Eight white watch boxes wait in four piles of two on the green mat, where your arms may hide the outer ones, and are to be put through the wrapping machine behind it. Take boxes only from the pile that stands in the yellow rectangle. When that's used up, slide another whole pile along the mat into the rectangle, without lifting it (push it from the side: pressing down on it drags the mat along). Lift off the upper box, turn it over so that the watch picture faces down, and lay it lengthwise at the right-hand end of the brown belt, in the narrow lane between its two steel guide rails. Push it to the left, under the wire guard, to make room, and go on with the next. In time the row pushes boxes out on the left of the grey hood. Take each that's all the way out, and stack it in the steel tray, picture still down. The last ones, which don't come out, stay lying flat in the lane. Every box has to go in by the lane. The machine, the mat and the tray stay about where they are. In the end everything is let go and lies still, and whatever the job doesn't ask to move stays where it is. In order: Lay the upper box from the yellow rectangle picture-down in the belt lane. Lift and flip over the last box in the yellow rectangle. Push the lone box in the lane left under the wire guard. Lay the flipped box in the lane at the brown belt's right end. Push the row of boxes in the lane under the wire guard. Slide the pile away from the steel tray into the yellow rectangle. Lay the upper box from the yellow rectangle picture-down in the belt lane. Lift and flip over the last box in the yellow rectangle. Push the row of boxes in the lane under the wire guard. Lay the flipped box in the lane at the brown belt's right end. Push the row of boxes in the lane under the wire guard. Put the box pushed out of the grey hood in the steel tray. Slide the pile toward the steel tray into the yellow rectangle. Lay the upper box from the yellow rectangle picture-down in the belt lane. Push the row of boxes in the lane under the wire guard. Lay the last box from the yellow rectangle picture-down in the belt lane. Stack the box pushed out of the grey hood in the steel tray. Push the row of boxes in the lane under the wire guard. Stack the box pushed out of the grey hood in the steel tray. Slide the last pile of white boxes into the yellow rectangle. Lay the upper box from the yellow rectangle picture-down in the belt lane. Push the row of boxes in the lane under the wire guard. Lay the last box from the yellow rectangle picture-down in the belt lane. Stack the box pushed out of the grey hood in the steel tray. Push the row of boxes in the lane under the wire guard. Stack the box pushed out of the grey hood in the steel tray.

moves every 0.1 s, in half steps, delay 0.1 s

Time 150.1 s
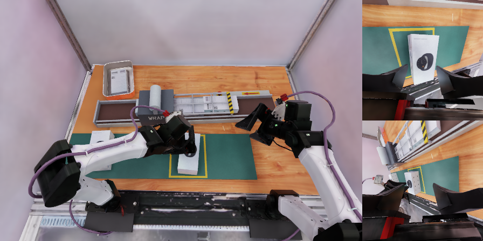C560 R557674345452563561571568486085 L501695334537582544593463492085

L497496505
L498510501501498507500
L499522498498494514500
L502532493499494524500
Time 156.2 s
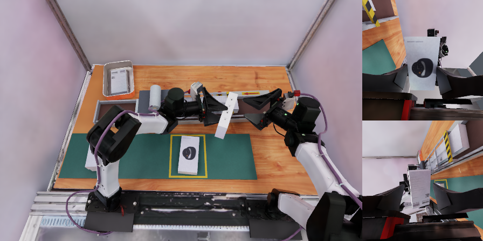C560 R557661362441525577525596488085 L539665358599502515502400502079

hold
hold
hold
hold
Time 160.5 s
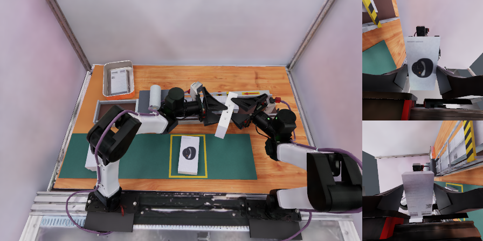C560 R545666367435503576499600495083 L539666358599503516502400502079

R503500500503500500486 L500502497500500500514
R501502502500500500488 L498504501498500501508
R501502502500500500488 L497502503497500500507
R501498502500500500488 L498504504
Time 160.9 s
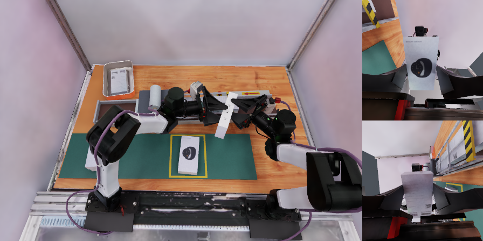C560 R545666367435503576499600495079 L539665358599502516502400502085

R505500503 L498506504
R509502505500502500490 L498506504
R524510511493508498490 L493506511497498500500
R537520517489512496490 L487506518497496500500
R550534521477518490490 L480508529498492501500
R564548525466524484490 L471510541498490501500
R569552529459528474490 L463516543501486507500
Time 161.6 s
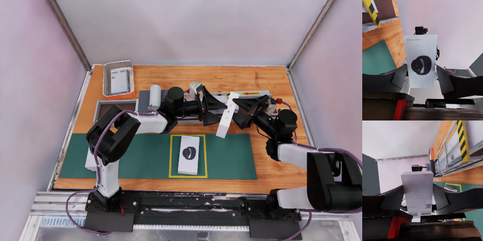C560 R547668367438506578498600491079 L538666359599504516503400503086

R569552532455530467490 L457520542503484510500
R564534531457528465490 L457536520504488520500
R561514528462526466490 L459558494502490532500
R563508527464526465490 L458580477500492541500
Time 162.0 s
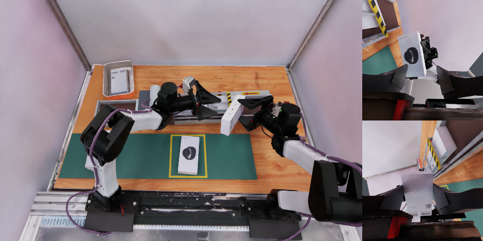C560 R556676371452531582509595469079 L532663364598504522504400499086

R564512523462526466490 L455592472498490548500
R565512520461528467490 L453596474499488550500
R568512520461528467490 L452600472497488551500
R568518520458528467490 L449604469497488551500
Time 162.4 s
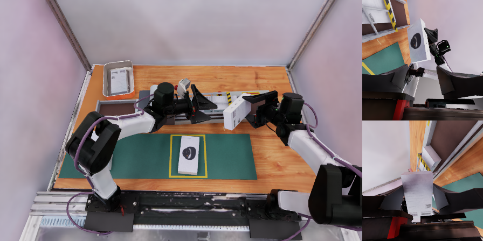C560 R564678375468551580519586452079 L527666359595517525519402495086

R566522518455528467490 L450604466497490554500
R567524516455528467490 L448604465497490554500
R564520513455528467490 L448602465497490554500
R564516510455526467490 L449604459497492554500
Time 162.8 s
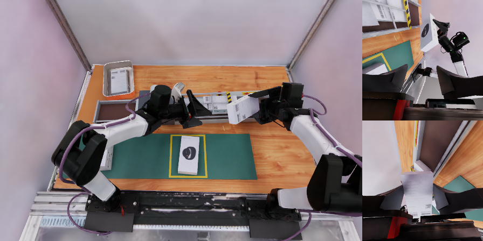C560 R573681379488570570523571433079 L520671356590532530536407493086

R560516508455526467490 L449606456498492555500
R561514505454526465490 L446604456498492555500
R561514502454526465490 L444602456498490555500
R563512498452528466490 L440600458498490555500
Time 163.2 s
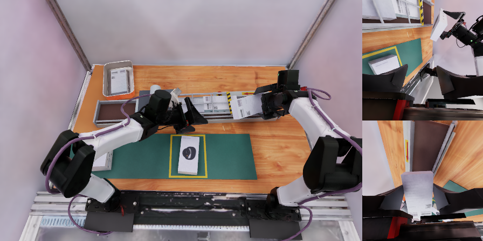C560 R580685382507583555524552418079 L515676351582546535552415492086

R563510495452528466490 L439602457497490557500
R563510495452530466490 L438600458498490558500
R560508495452530466490 L435598457500490557500
R559510496454530465490 L435594457500490557500
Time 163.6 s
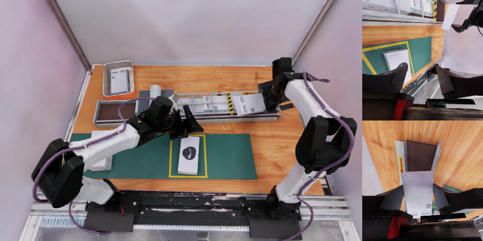C560 R588687386525590535521531407079 L509682345571559539566426491086

R559512496454528465490 L432592460501490556500
R553512496459526469490 L437586463500492551500
R546510494466522474490 L442582467499494547500
R540506489470520478490 L449576472498494542500
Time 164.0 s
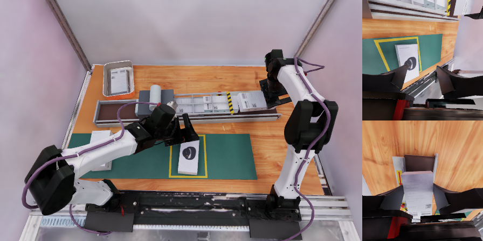C560 R594692392540590516513512402079 L504686340560568543578438490086

R532498482476516483490 L456568477498496535500
R526492484483512485490 L461562477497496531500
R522492482486510488490 L464558480496498527500
R521490488488508489490 L469554481494498525500
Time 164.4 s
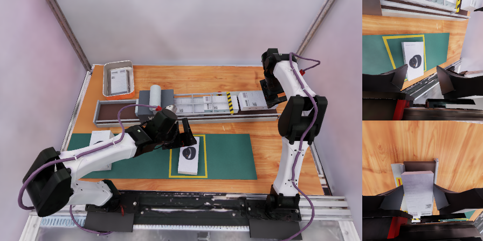C560 R597694394545589508508505400079 L502689338553571546582444491086

R521492494491506489490 L472554481494500525500
R521496494490506490490 L471554480493500523500
R521496494490506490490 L472554479493500523500
R518492493491506489490 L473552483495500522500
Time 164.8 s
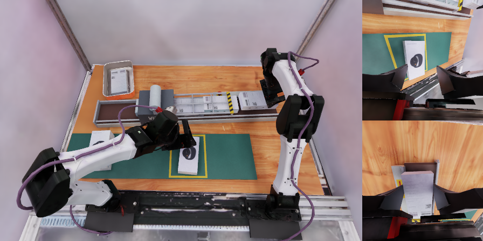C560 R597696396547588506507503400079 L501689337552572546584446490086

R517488486492506491490 L473552483495500522500
R516486479491506492490 L473550486494500521500
R515482480492504493490 L472550487494500521500
R515482480492504493490 L473550486494500521500
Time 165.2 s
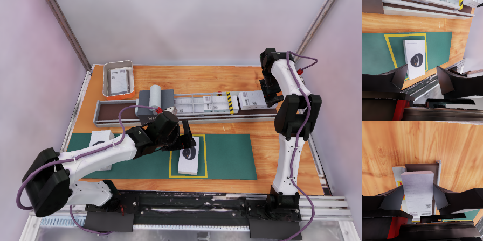C560 R598697397548588505506502400079 L501690337551573546584447490086

R515484483492504493490 L473550486494500521500
R515486483492504493490 L477546488494500518500
R510492484493502495490 L484536493494500512500
R507500484495502497490 L492522496496500508500
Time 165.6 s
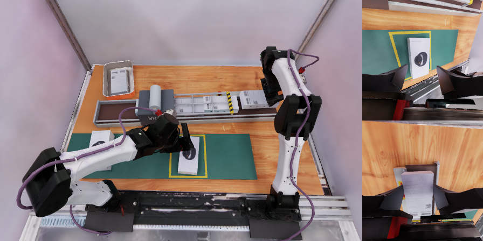C560 R599694396550587504505501400079 L499693335547576545587452491086

R504502489 L497512500
R502502493
R499504496
R499504496 L503496500
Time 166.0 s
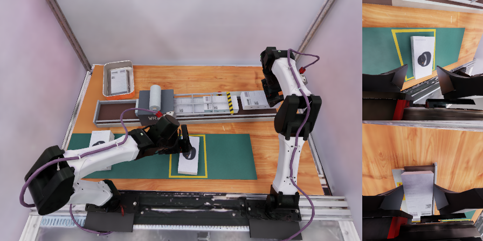C560 R599694395551586502504500400079 L497696335544578544589455492086

L503496500
L503496500
R498494504 L503496500
R498492507 L503496500
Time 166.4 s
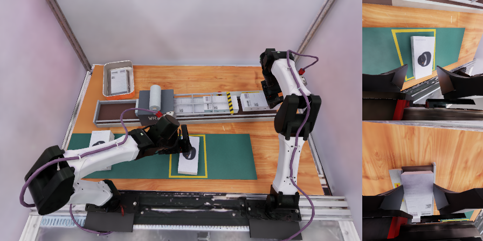C560 R599695394551586500504498400079 L497696335544578544589455492086

R499492506 L503496500
R499492506 L503496500
R499492506 L503496500
R498492504 L501496502
R500492503 L501496502
R500492503 L501496502
R500494503 L501496502
R498492501 L501496502
R498494501 L501496502
R499502506503498503490 L501496502
R499512508505498506490 L501496502
R498526507503498507490 L501496502
R495540504502498509490 L501496502
R497546497498498510490 L501496502
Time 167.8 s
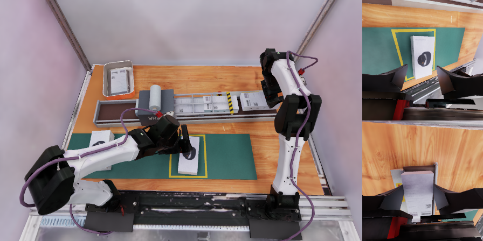C560 R599697395551586502504500400079 L497696335544578544589455491086

R498546494496498508490
R499534493496498508490
R498524491495498507490
R496510495498498507514
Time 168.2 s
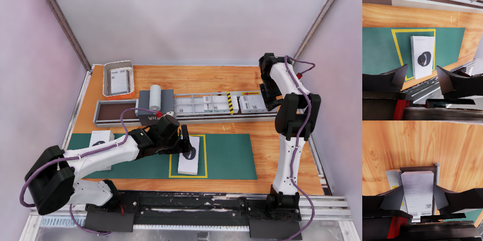C560 R599702395550587501504499400079 L497696335544578544589455491086

R497500497498498504507
R503504495495494517506
R512510493490490529500
R532510492490490542500
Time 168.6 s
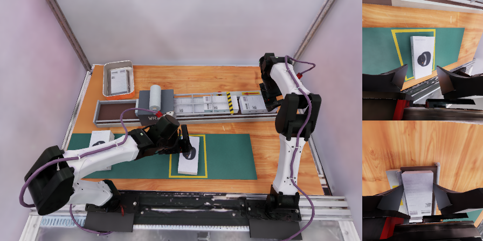C560 R600702395548588502505499400085 L497696335544578544589455491086

R546506494491492546500
R534514491491494540500
R521526488488494536500
R507540489485492530500
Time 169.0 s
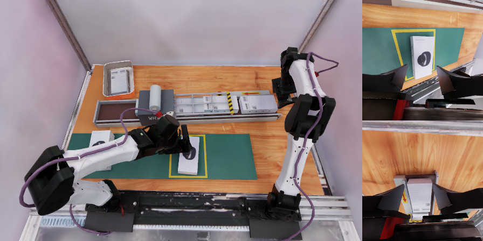C560 R610697396535594505503504400085 L497696335544578544589455491086

R502544493486492527500
R504548492486494524500
R506548488486496521500
R505548491488498520500
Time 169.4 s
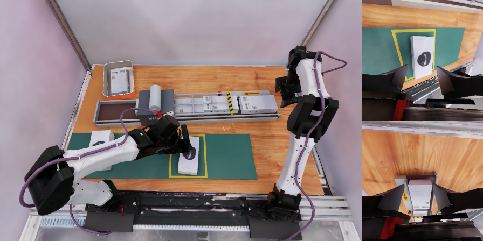C560 R612696396527596505505504400085 L497696335544578544589455491086

R502550496489498519500
R497550500491498518500
R495556497489498519460
R494560492488498520460
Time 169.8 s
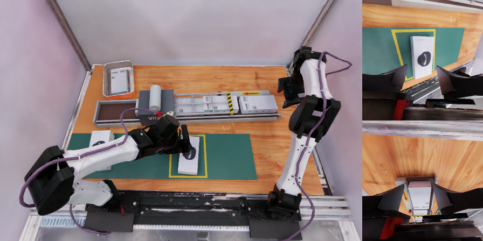C560 R614697396524597504504503400080 L497696335544578544589455491086

R492556493489498519461
R492552493490498516489
R491546495490498513493
R489544493489496512500
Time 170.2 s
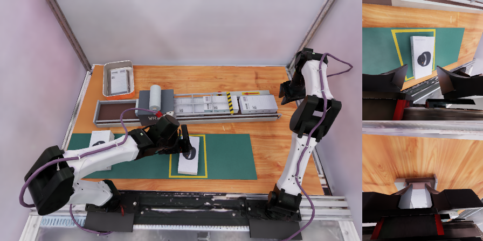C560 R615699396520598503503503400037 L497696335544578544589455491086

R491544495489496512500
R491546495489496512500
R491542492490498510500
R492528491493500508500
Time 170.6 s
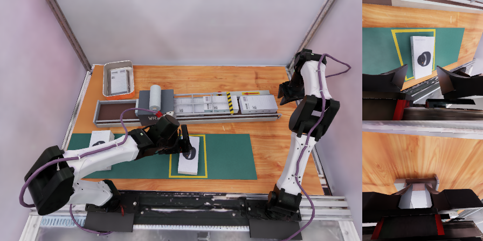C560 R614702397518598502504501400036 L497696335544578544589455491086

R498508494
R499502496
R499502496
hold
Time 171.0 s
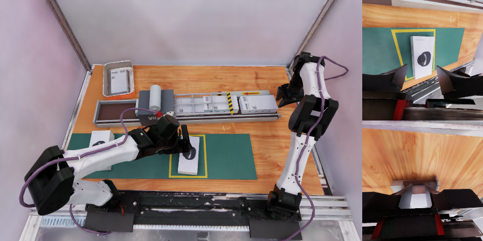C560 R614704396515599500504499400036 L497696335544578544589455491086

hold
R501492502
R503490503
R501490502
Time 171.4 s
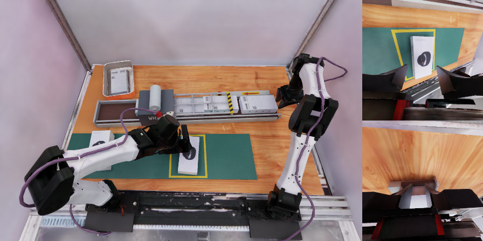C560 R613706395514599498504498400036 L498696335544578544589455491086

R501490502
R501490502
R501488504
R502488506
R501488504
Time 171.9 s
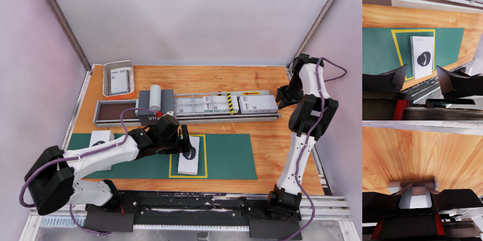C560 R613706394514599498504497400036 L498696335544578544589455491086

R501490504
R503492503
R501496502
hold
